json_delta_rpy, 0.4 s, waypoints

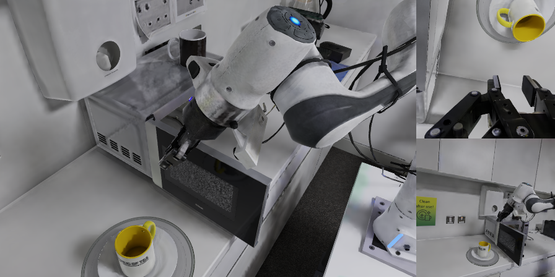R 521 473 318, 52 15 -84, -27 96 1, 34. Camera 230 820 745, 39 -66 -65, -85 -52 2

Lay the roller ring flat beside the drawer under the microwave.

{"arm": {"position": {"x": -19.9, "y": -90.7, "z": 6.5}, "rotation": {"roll": -0.5, "pitch": -1.9, "yaw": -8.4}}}
